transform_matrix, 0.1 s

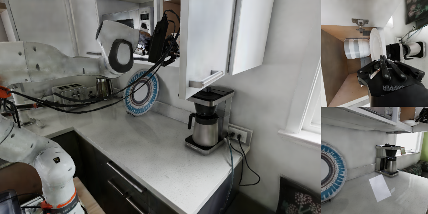R 534 -188 569, 92 -28 -27, -26 10 -96, 2. Camera -80 -705 643, 64 68 -36, 72 -69 -2
matrix: -0.301 -0.255 0.919 0.534 -0.953 0.105 -0.283 -0.188 -0.024 -0.961 -0.275 0.569; gripper: 0.002

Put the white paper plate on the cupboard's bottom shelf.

matrix: -0.284 -0.259 0.923 0.542 -0.958 0.112 -0.263 -0.185 -0.036 -0.959 -0.280 0.569; gripper: 0.000
